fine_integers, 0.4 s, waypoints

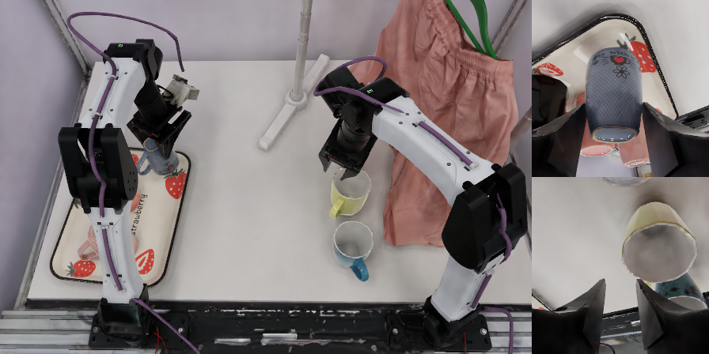R 302 -105 155, 23 1 -97, -49 -86 -13, 35. L 390 296 109, -5 -10 -99, -57 -81 11, 60. Camera -170 17 948, 50 3 -87, 1 -100 -3
30241,-10491,15532,-29453,7944,-3341,3475,38984,29615,10946,28903,-9140,-205,5995

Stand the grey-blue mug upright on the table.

28808,-9088,17734,-27914,7076,-2960,3446,35990,23549,13967,27369,-6935,104,1914
